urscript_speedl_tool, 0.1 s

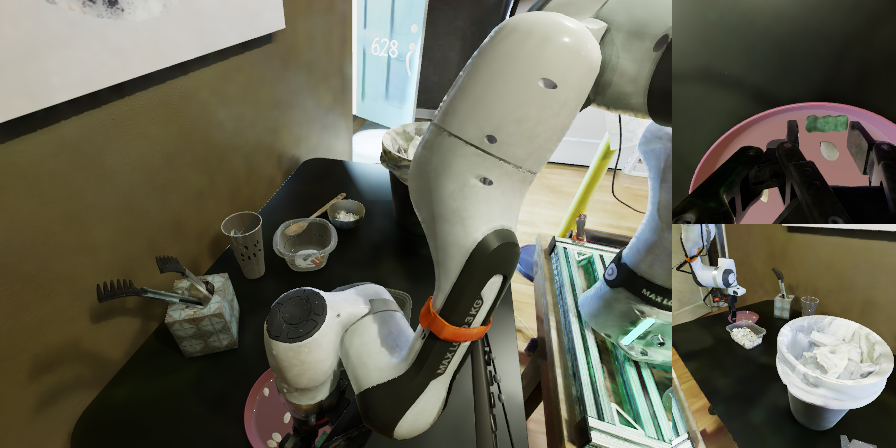R -53 640 224, 1 100 1, -62 1 -78, 42. Camera 655, -2 61 79, 100 3 0

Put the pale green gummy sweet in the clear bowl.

speedl(in_tool([-0.015, 0.009, 0.013, -0.02, -0.04, -0.03]), a=5)
rq_move(148)
